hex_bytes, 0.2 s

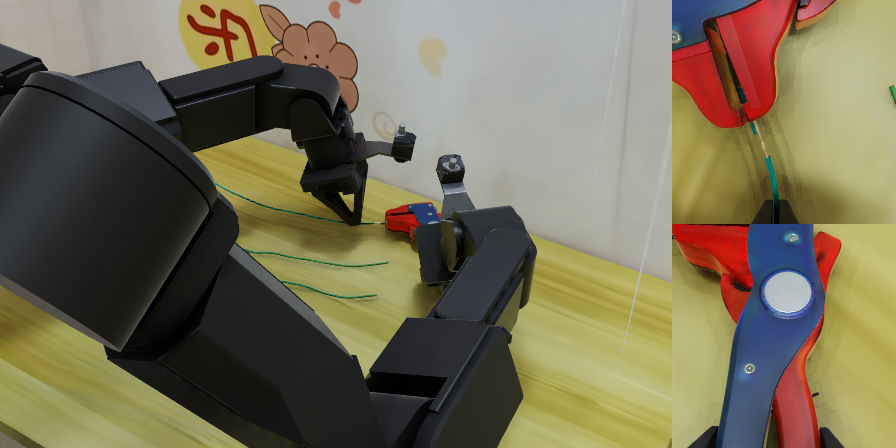R 129 709 935, -14 71 69, 98 -1 20, 37. L 21 705 1023, 29 96 -3, -18 2 -98, 2. Camera 736, 0 57 82, 100 0 0

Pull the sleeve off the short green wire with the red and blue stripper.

80D8347EB800800800FFF7E18177E280B7F880AFFF
